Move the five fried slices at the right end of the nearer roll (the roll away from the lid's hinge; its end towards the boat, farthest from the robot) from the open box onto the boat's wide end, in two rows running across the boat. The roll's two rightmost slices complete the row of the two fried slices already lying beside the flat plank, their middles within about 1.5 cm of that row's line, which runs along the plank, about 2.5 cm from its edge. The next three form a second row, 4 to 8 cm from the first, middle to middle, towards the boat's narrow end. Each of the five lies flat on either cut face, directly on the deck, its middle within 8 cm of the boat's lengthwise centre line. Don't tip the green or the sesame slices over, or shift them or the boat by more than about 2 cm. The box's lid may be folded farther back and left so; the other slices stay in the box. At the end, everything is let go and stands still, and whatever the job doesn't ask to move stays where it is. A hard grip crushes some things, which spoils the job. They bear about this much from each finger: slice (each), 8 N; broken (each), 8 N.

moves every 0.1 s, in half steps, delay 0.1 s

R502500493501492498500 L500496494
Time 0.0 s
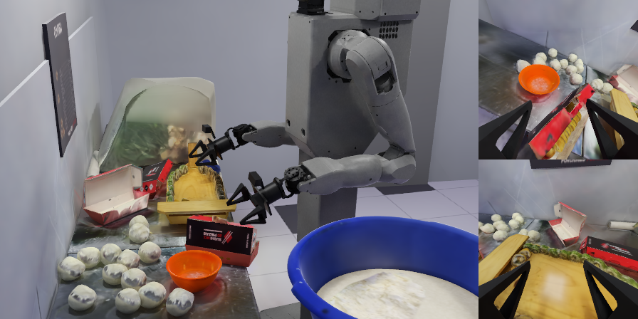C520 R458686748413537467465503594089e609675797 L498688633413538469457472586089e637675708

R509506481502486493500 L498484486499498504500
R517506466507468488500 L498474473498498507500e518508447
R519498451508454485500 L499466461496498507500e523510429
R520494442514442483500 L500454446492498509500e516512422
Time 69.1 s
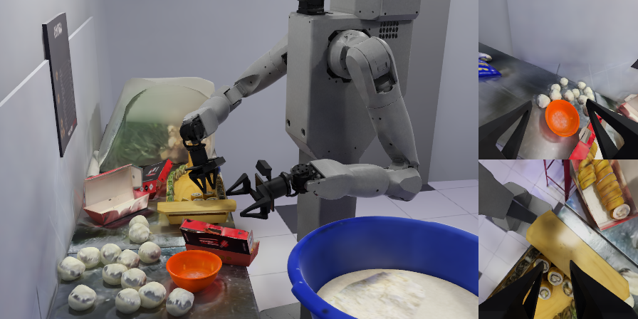C520 R478698698526595484435505425044e492648812 L497664599410519461457472586089e633681680

R542486383523454548500e425454347
R543494370519454551494e435450332
R547500357517452551494e446448314
R545512349514456548500e466454308
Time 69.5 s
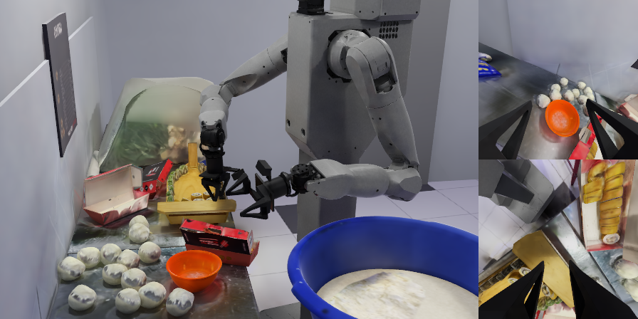C520 R485698682504600500454502411040e482643790 L497664599410519461457472586089e633681680

R544524341512460547500e487462302
R542546354509468537500e509484322
R543566366507474531500e530504341
R546574395504482522500e541520377
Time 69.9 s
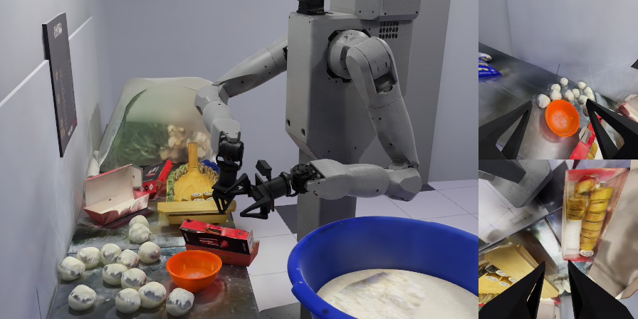C520 R489702664485599505469500405038e479639768 L497664599410519461457472586089e633681680

R547576426502488512500e545532413
R548566457501494504500e543536449
R539548482
R520534496
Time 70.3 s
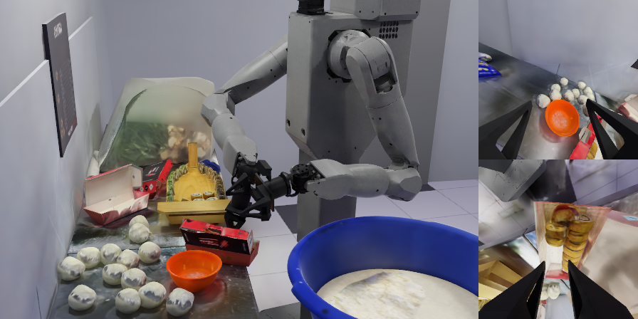C520 R498714651477597504476499403038e486643753 L497664599410519461457472586089e633681680

R511528497
R505514496
R505504496e511514501
R503500497e509512503
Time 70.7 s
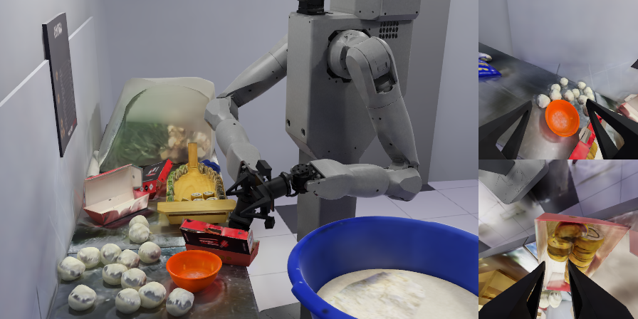C520 R499720651477597506476500403038e489646752 L497664599410519461457472586089e633681680

hold
R505504503
R505504503
hold
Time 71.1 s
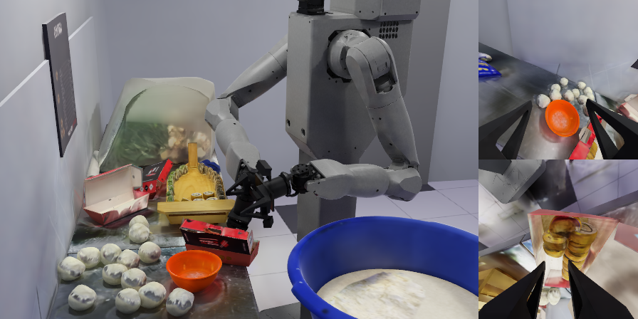C520 R498718650477597505475499403038e489647752 L497664599410519461457472586089e633681680

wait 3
R501504502
R501512504
R501520504
R503522503
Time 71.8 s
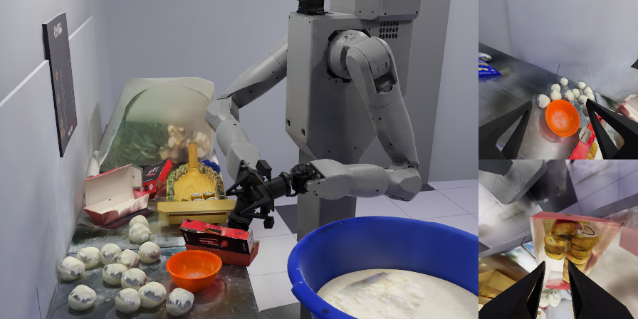C520 R499719650477597505475499403038e490648752 L497664599410519461457472586089e633681680

R503520503e519522507
R502516501e519524507
R507518502
R502518501
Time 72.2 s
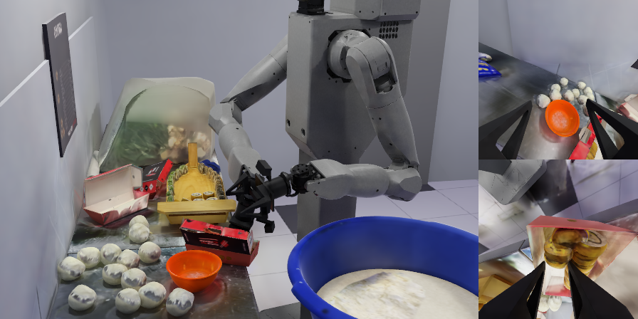C520 R500723651477597505475499403038e493651753 L497664599410519461457472586089e633681680

R501512502
R499510502
R501510502
R502510501e514514504
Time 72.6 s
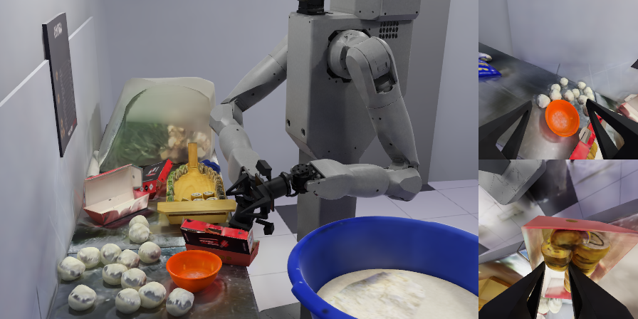C520 R499725651477597505475499403038e494652753 L497664599410519461457472586089e633681680

R502508501e512512505
R506508505
R503504503
hold
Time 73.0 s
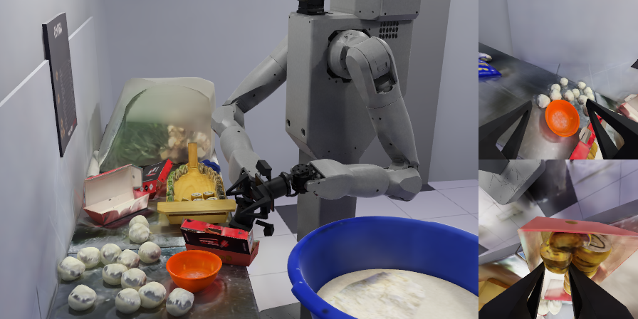C520 R499726651477597504475498403038e495654753 L497664599410519461457472586089e633681680

hold
R502502501500500500495
R502502501500500500495
hold
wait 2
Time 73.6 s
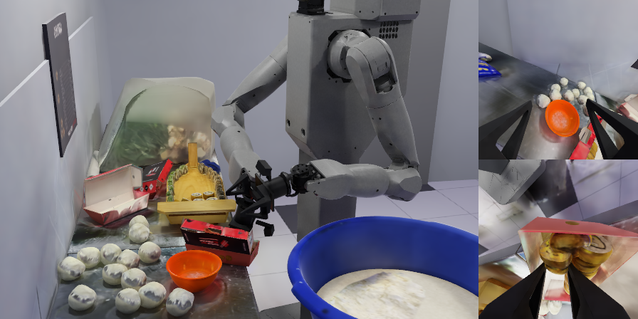C520 R499726651477597504475498403034e495654753 L497664599410519461457472586089e633681680

hold
R500500500500500500495
R500500500500500500495
R500500500500500500495
R500500500500500500509
hold
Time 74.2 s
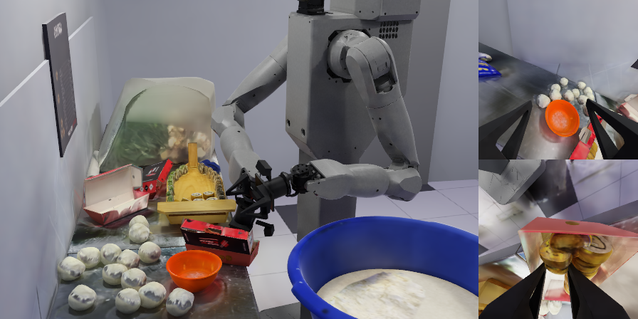C520 R499726651477597504475498403034e495654753 L497664599410519461457472586089e633681680

R491498497
R481494491
R475488493
R470484497
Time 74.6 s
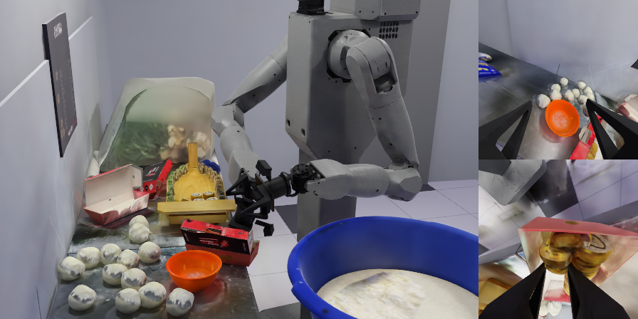C520 R499726650478597505475499403034e495653753 L497664599410519461457472586089e633681680

R475474499
R479466500
R478444502
R485422498
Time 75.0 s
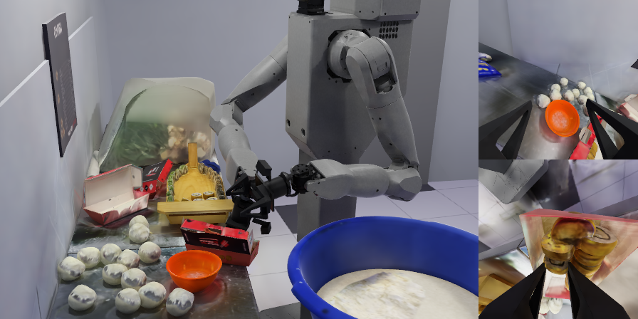C520 R497724652478597507475501403034e493652754 L497664599410519461457472586089e633681680

R477412515496510493500
R466410533494518485500
R449424565491530478500
R440440587489538472500e456472611
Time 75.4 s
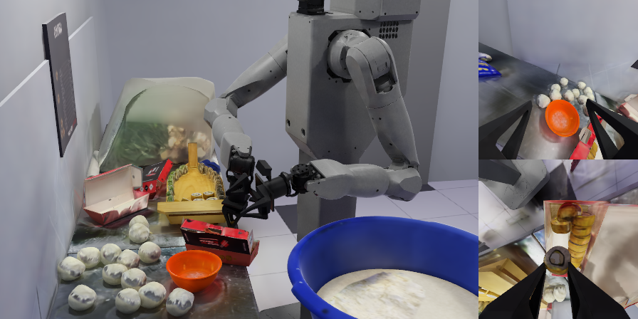C520 R495707655487599505469501405034e488648760 L497664599410519461457472586089e633681680

R439452597486544469500e466478629
R437458602484546467500
R435460597476550468500e509508648
R439472597473552466500e528516650
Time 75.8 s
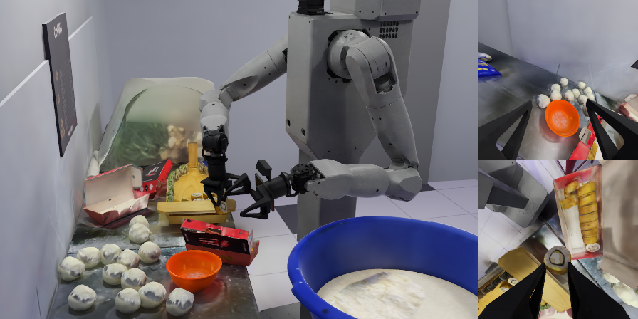C520 R485696670509600495445501417034e483645781 L497664599410519461457472586089e633681680

R445488604473554464500e548526653
R445494604470556463500e567536649
R447502601467556466500e587542643
R448504597464556471500e598542633
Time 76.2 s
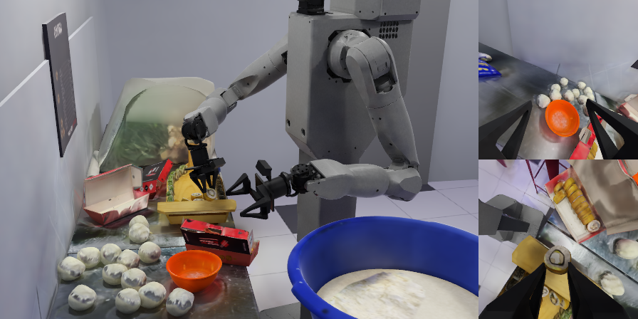C520 R476692685524593473423502437034e490649804 L497664599410519461457472586089e633681680

R451506596458558473500e614544629
R447506601454562472500e631542630
R438512614448568474500e648542633
R434512616447568476500e650536624
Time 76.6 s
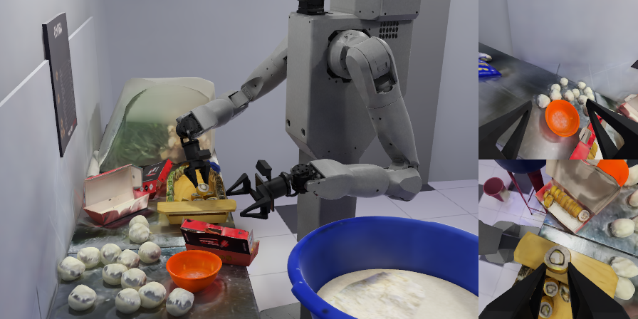C520 R470692694527583451410503456034e502655818 L497664599410519461457472586089e633681680

R439512610453562481500e640530611
R436516615453562483500e642526604
R439516610456558486500e631520590
R436520613455558488500e633518583
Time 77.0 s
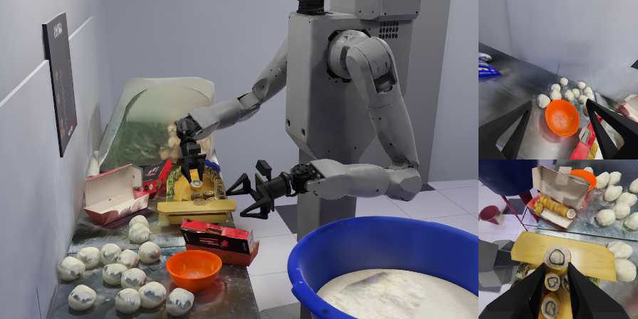C520 R464693703521571433403504474034e515659828 L497664599410519461457472586089e633681680

R442520605462552491500e619514571
R436532615460554493500e621514562
R431544625457556494500e626516552
R443562609465546496500e608518534
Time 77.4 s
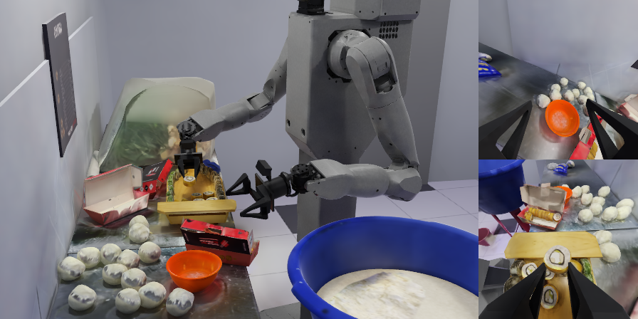C520 R458693713508556418400504493034e528661836 L497664599410519461457472586089e633681680

R455580595474538497500e587518520
R476574566485524498500e559514508
R499554532497510497500
R507522504
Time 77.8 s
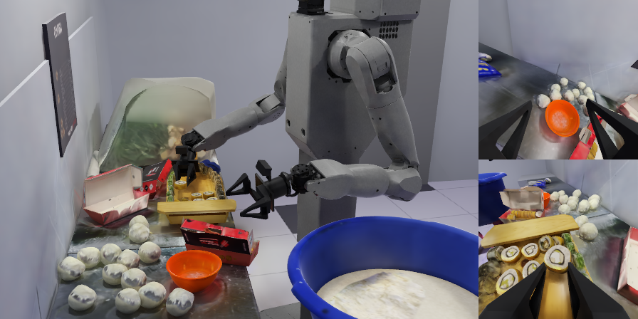C520 R451706728492545411401507513034e541663840 L497664599410519461457472586089e633681680

R492488494
R484484501
R484488503
R490492503
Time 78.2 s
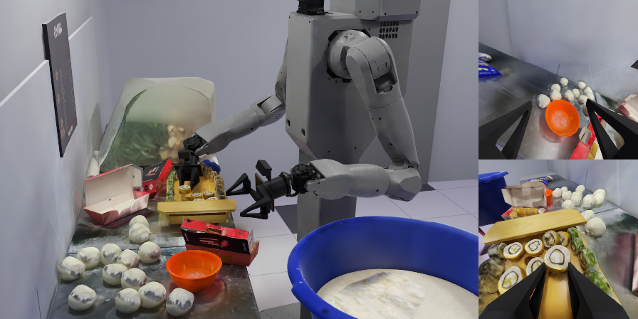C520 R453708727493545411401509512034e542664840 L497664599410519461457472586089e633681680

R492494502
R492494502
R494498502
R496498501
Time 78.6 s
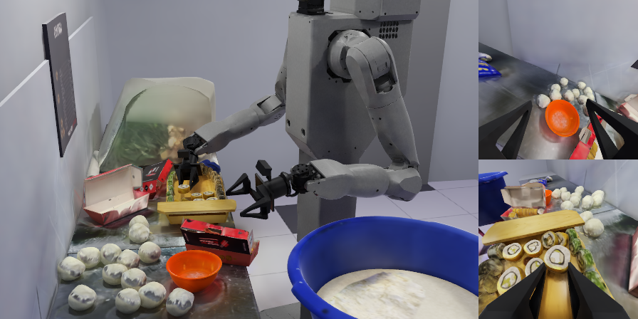C520 R452707727493545411401508512034e542664840 L497664599410519461457472586089e633681680

hold
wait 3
R498508501
R498516501
R498522499
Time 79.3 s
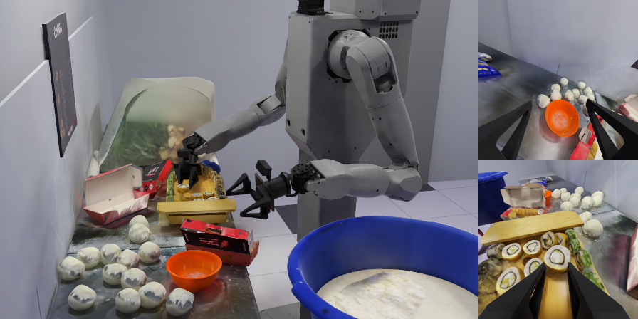C520 R451707727492545411401507512034e542664839 L497664599410519461457472586089e633681680

R498522501
R501520498
R503518497
R503516497
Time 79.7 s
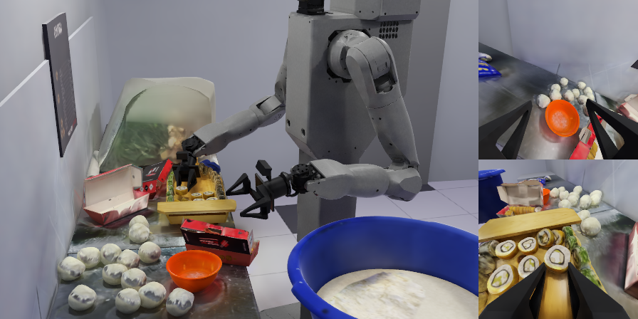C520 R450710728491545411401506512034e542665839 L497664599410519461457472586089e633681680

R501514498
R501514498
R503512497500500500514
R504506499500500500511
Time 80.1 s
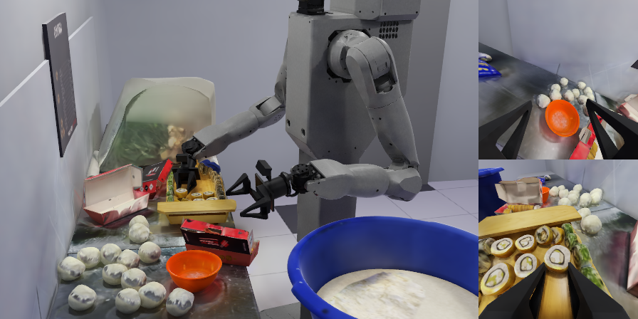C520 R450712728491545411401506513037e542665838 L497664599410519461457472586089e633681680

R504504499499500498505
R504504499
R504504499
R504504499
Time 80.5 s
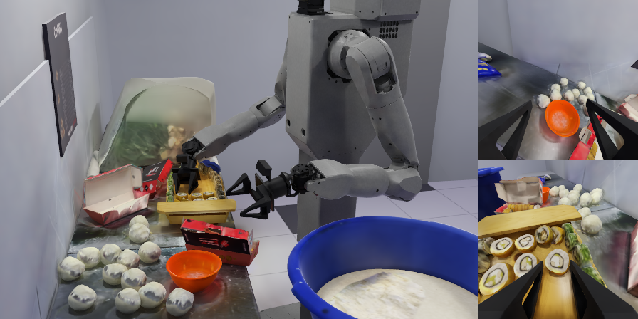C520 R450712728491544411401506513045e542665838 L497664599410519461457472586089e633681680

R504504499
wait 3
R500494508
R503488516
R504474522
R504464526
R502450522509494503500
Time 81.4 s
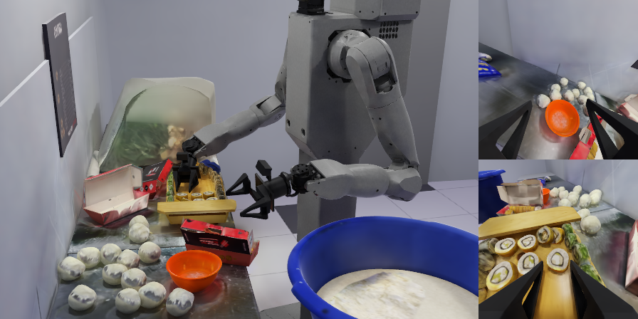C520 R450710730491544411401506513045e542664840 L497664599410519461457472586089e633681680

R501442516518488503500
R510434518525484505540
R508428521528484508540
R519432521526484509531
